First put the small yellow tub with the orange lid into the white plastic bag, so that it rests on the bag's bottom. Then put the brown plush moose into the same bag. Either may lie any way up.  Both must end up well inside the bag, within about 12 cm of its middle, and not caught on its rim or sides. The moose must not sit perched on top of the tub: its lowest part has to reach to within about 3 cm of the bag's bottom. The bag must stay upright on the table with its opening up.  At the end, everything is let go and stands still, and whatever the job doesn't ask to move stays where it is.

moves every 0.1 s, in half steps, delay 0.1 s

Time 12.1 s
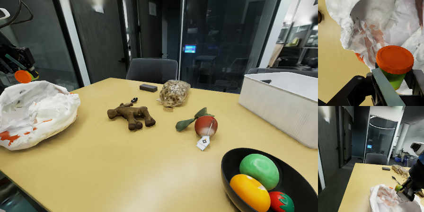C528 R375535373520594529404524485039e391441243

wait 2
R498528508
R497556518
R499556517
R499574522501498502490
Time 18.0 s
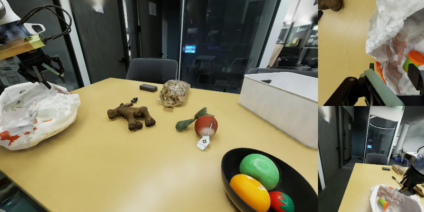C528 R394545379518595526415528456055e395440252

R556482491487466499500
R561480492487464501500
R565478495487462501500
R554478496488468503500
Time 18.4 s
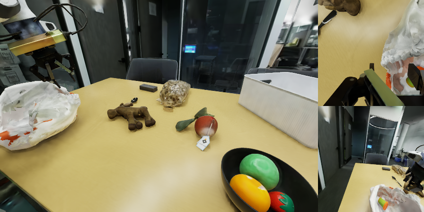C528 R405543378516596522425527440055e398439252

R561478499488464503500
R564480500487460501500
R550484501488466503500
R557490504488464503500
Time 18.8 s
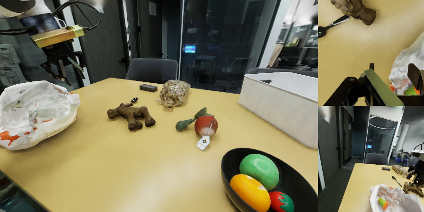C528 R418541377514597519440524424055e400439252

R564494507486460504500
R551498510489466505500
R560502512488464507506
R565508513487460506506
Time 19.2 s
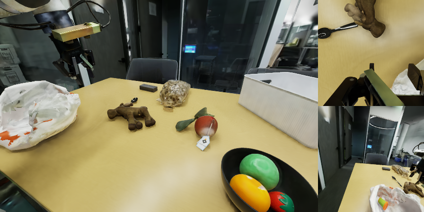C528 R429540376513598516455520413056e403439253

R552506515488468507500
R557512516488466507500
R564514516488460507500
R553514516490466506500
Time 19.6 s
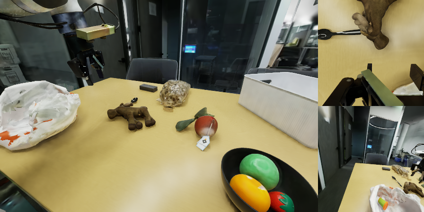C528 R439541375510599512472514405061e406439256

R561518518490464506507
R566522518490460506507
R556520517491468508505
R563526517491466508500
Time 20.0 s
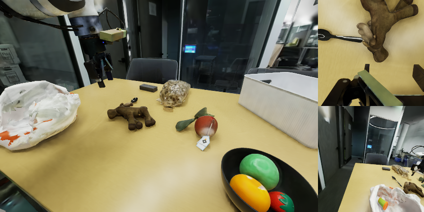C528 R449544375508599509491509401068e409439261

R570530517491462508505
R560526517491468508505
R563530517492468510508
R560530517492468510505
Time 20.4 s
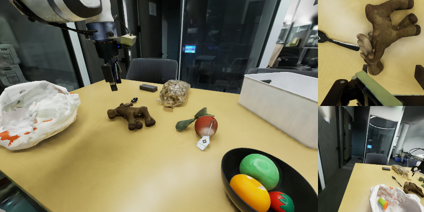C528 R458548375506600505509505401074e412440267

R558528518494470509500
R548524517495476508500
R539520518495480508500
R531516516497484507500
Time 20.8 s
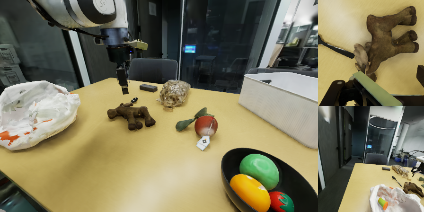C528 R466552375504600502524501403078e415441273

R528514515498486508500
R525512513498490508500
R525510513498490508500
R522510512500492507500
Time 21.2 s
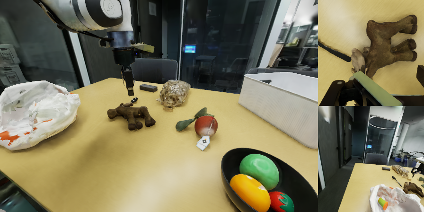C528 R470554376503600501531500405078e416442276

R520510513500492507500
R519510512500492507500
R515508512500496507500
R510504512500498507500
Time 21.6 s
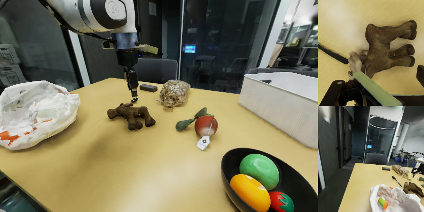C528 R472555376503600500536499407078e417442278

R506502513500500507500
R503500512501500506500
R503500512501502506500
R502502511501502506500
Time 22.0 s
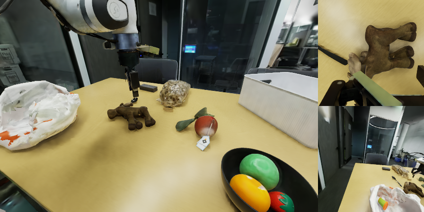C528 R473555376503600500537499407078e418443279

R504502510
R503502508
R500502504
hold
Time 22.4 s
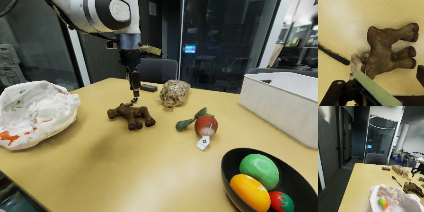C528 R474556377500600500536500407078e418443280

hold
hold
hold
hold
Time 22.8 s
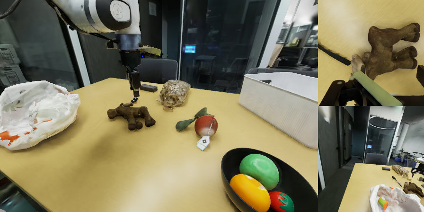C528 R473556377500600500536500407078e419443281

hold
R506528501500500500506
R511556503500498500506
R513570506
R513586509
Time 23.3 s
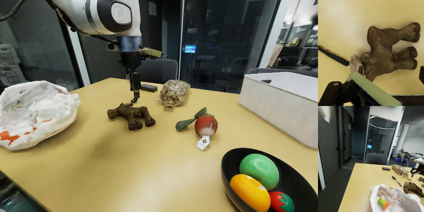C528 R474559377499600499536499407084e419444282

R508588509
R504582507
R503570505
R502558503
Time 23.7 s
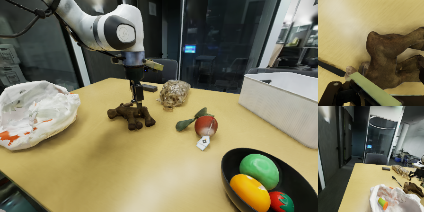C528 R475570378499600498537498407084e422447289

R502546503
R502536503
R501530502
R501526502
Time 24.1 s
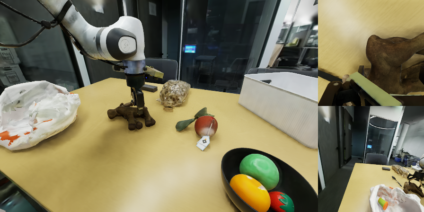C528 R475577378499600498537498407084e423449292

R501526502
R501526502
R501526502
R501520502
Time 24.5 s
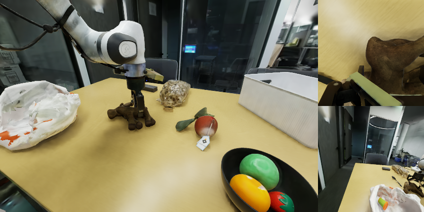C528 R475580378499600498537498407084e423450294

R501514502
R501508502
R501506502
R499506498
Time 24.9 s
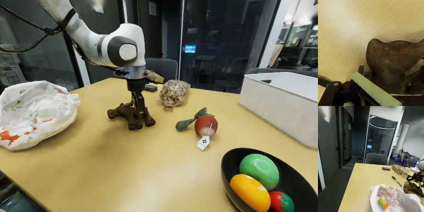C528 R475581378499600499537499407084e424450294

R496504498
R496500498
hold
R500496500
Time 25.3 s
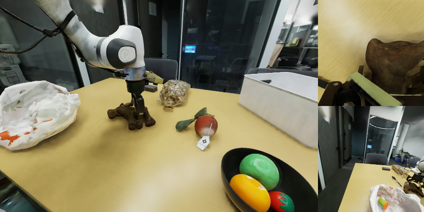C528 R475582378500600500537500407084e424450294

R500496500
R499496498
R499496498
R499496498
R499496498
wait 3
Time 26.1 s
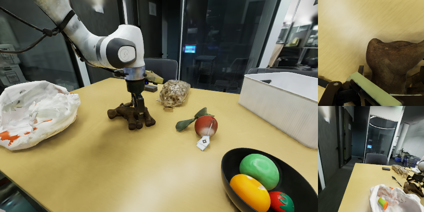C528 R475582378500600500537500407084e424450294

hold
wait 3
R500500500500500500460
R500500500500500500460
R500500500500500500460
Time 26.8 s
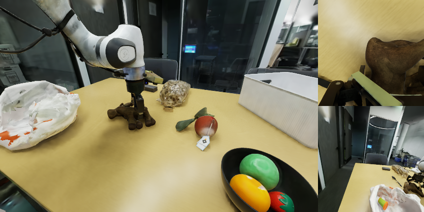C528 R475582378500600500537500407076e424450294

R500500500500500500460
R500502500498500501460
R499506498498500501460
R499506498498500501460
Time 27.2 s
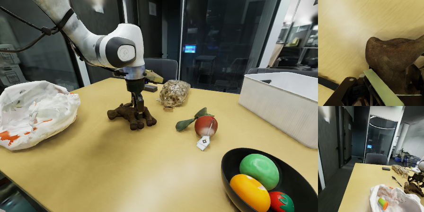C528 R475581378500600501537500407056e423450294

R499504498498500501460
R500504500
R500504500
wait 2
R501468502
R501432502
R491388501501508497490
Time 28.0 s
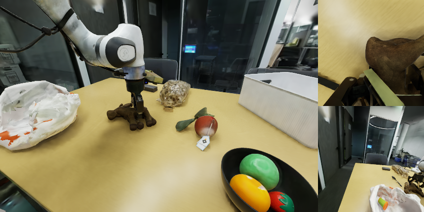C528 R475581378499600500537500407056e423449293

R484352501504516495490
R464356495505530490490
R446374489506542487490
R431402484507550484490
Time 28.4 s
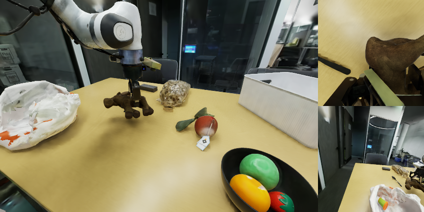C528 R472565379499600501529501404056e420445285

R423424480507554484490
R424434477508556483490
R427434475511558484490
R430432475511558484490
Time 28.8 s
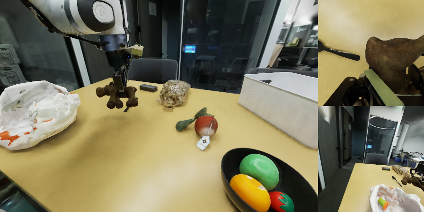C528 R461555378504600503504503400056e414441275

R431430477514558484490
R431430477514556484490
R431430477515556483490
R433434476516556485490
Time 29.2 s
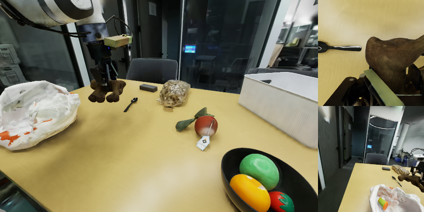C528 R450547376510599505477508403056e410439265

R433436476518558484490
R431440477519558486490
R432442479519556486490
R432446479521556484490
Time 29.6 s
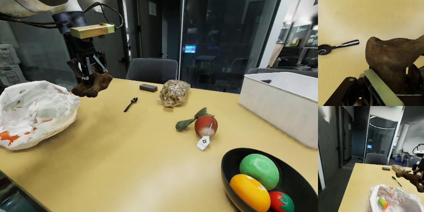C528 R440541374515599508455514412056e405439257

R435450479521556484490
R435454479524556485490
R435456479524556485490
R435460479524556485490
